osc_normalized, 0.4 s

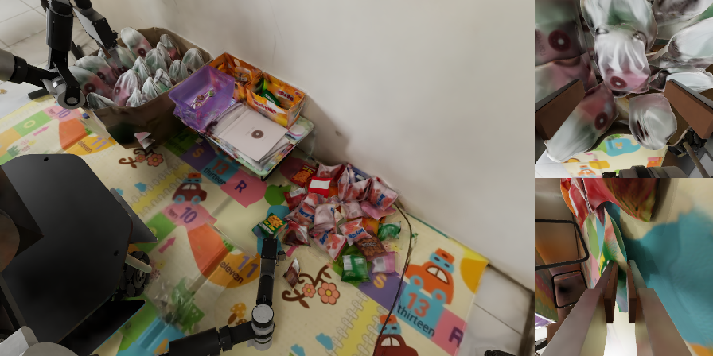R 460 -366 27, 67 52 -53, -41 -33 -85, 7. L 481 470 312, -4 -1 -100, 0 -100 1, 74. Camera 249 -546 916, 37 35 -86, 69 -72 0

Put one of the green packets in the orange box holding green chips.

[-0.107, -0.039, 0.047, 0.008, -0.007, 0.001, 1.00, 0.000, 0.000, 0.000, 0.000, 0.000, 0.000, -1.00]
